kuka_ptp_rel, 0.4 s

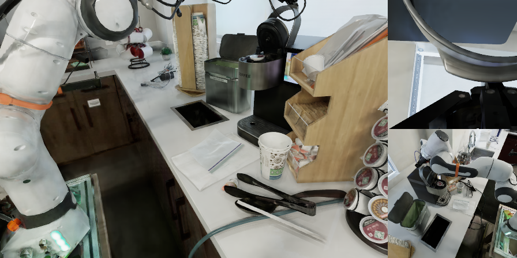R joints 9 36 -4 -51 2 132 -3, 883 90 436, 70 7 -71, -11 99 -2, 0. Camera 194 -549 479, 34 80 -49, 90 -43 -8

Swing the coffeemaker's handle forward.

PTP_REL {A1 -0.04, A2 0.88, A3 0.01, A4 0.97, A5 0.02, A6 -0.10, A7 0.02}
GRIP(0.4)
